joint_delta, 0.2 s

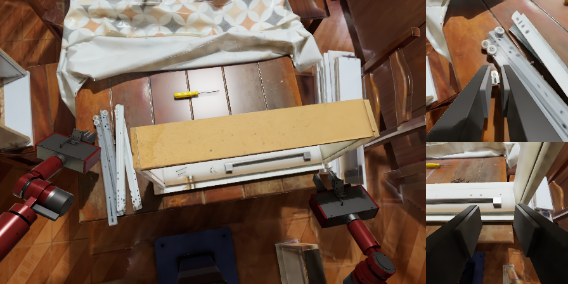R joints 73 -86 69 81 -58 -20 -114, 325 -400 113, 81 2 -59, 2 -100 0, 38. L joints -107 -88 131 -45 -10 14 -10, 571 284 35, 60 -34 -72, -46 -89 4, 10. Camera 260 8 984, 24 -11 -96, -16 -98 7

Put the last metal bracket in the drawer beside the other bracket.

R500500500500500500500499 L536524488401526556481490
